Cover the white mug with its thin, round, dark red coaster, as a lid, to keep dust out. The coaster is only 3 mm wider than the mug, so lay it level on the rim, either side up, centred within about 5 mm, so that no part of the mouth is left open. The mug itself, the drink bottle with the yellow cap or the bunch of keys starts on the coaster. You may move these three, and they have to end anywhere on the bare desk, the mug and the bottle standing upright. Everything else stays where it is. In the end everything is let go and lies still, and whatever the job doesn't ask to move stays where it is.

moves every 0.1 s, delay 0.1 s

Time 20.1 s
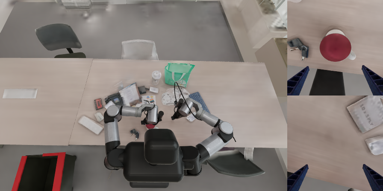C569 R579798315500600500594500534103e624716277 L515792301500600500598500518102e452720305

hold
hold
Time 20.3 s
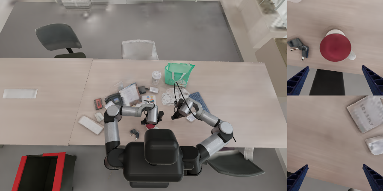C569 R579798315500600500594500534103e624716277 L515792301500600500598500518102e452720305

hold
hold
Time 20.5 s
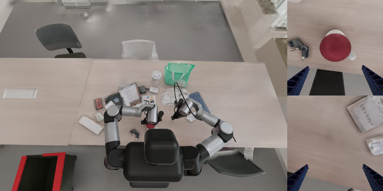C569 R579798315500600500594500534103e624716277 L515792301500600500598500518102e452720305

hold
hold
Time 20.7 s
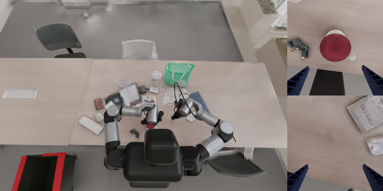C569 R579798315500600500594500534103e624716277 L515792301500600500598500518102e452720305

done
